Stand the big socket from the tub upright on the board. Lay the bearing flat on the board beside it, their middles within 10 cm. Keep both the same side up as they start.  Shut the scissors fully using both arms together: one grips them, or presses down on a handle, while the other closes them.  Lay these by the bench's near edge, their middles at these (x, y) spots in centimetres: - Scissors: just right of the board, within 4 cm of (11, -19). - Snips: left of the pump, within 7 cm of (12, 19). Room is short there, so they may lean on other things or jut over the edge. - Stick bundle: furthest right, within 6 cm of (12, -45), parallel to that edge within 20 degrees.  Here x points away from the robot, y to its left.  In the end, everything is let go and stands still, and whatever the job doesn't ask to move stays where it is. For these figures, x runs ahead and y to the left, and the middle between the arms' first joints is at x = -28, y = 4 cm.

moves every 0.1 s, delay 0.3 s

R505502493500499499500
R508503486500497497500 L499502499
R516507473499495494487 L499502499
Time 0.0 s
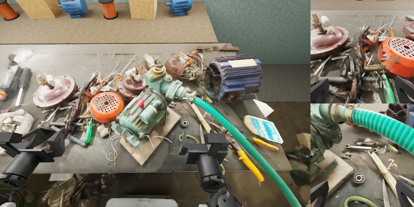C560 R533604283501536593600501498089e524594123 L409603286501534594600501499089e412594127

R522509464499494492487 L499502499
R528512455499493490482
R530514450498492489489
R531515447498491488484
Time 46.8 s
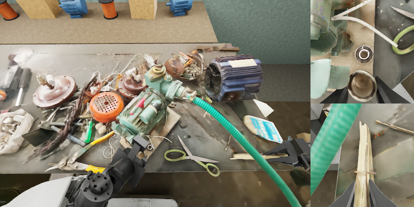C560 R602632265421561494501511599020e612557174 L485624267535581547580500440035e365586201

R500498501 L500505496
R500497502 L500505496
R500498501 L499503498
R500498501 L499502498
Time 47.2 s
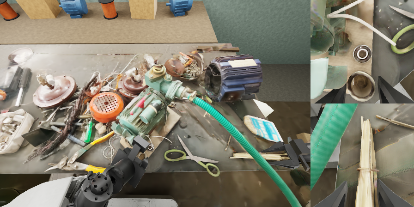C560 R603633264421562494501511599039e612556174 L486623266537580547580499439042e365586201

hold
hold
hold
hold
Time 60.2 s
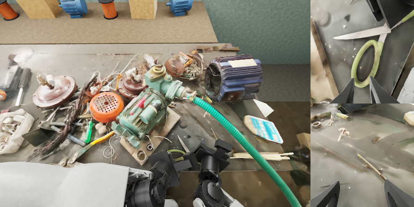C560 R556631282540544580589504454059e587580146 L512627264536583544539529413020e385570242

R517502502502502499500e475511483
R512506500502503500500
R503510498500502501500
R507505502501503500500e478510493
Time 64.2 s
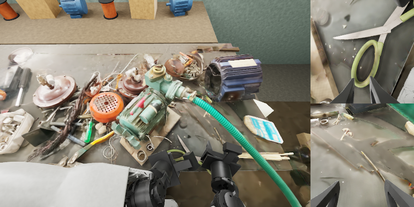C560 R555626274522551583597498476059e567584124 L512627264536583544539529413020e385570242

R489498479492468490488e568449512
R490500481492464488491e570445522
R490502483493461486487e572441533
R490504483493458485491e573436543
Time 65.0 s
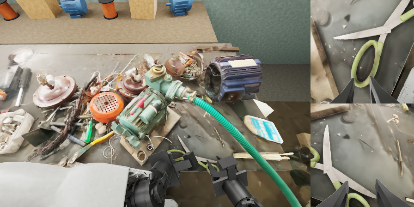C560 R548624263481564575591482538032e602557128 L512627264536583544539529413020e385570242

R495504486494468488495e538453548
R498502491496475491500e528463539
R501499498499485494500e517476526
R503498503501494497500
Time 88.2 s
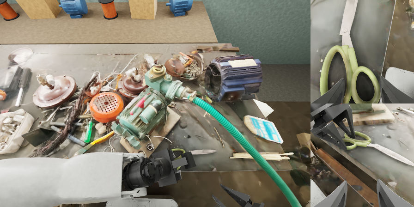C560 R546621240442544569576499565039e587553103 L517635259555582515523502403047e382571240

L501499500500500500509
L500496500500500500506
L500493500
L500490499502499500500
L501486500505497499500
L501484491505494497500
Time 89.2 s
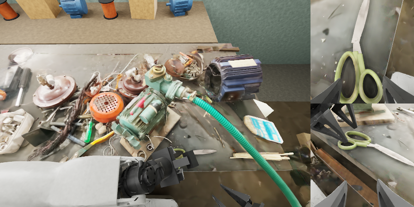C560 R546621240442544569576499565039e587553103 L518627259555579526532509406055e379573236

L482486481501492493500
L486490487501494495495
L490494492501495496500
L495497498500497498500e494498498
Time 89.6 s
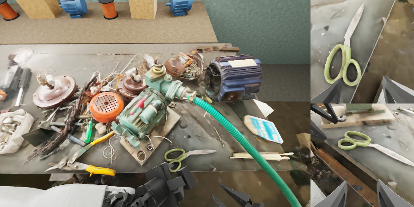C560 R546621240442544569576499565039e587553103 L514620248560573534544505410052e374577227

L498498500e498497503
L500497503
L501498502
hold
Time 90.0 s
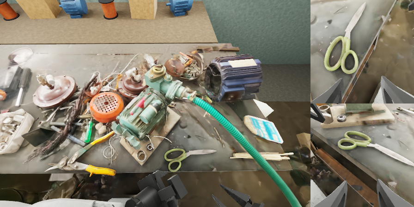C560 R546621240442544569576499565039e587553103 L510619246560571537548505412050e370578223

hold
hold
hold
hold
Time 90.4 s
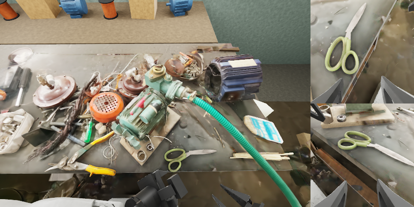C560 R546621240442544569576499565039e587553103 L510619246560571537548505412050e369577224

hold
hold
hold
hold
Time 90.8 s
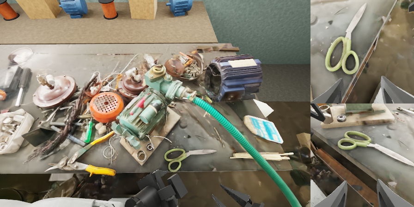C560 R546621240442544569576499565039e587553103 L510619246560571537548505412050e369577224

hold
hold
hold
hold
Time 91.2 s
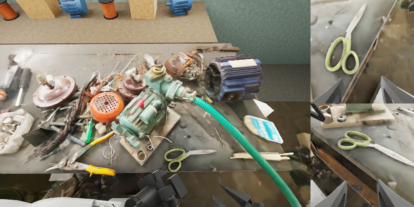C560 R546621240442544569576499565039e587553103 L510619246560571537548505412050e369577224

done
